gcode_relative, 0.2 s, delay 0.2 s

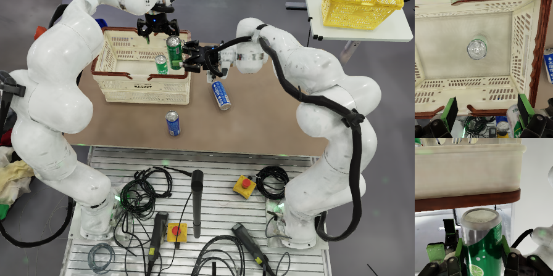R 468 116 286, -10 100 -1, -100 -10 0, 54. L 536 177 283, 0 -1 -100, 4 -100 1, 88. Camera -268 -20 1130, 43 0 -90, 4 -100 2

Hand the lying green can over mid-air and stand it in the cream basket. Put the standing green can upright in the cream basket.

T1 G91 G1 X-0.6 Y12.4 Z-0.1 A0.0 B0.0 C0.0 S13.6
T2 G91 G1 X-10.4 Y-5.5 Z19.8 A0.1 B0.0 C0.1 S87.6
